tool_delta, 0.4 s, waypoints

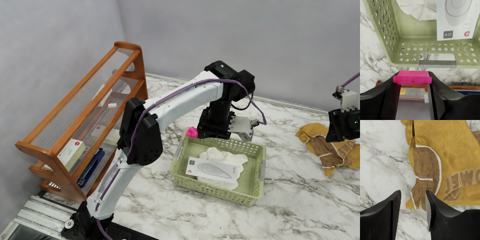R 531 630 483, -14 84 52, 97 1 25, 35. L 81 594 473, 2 100 6, -33 6 -94, 35. Camera 753, 0 75 66, 100 0 0

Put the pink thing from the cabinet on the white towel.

R500499500500500501501 L543514512496508494495
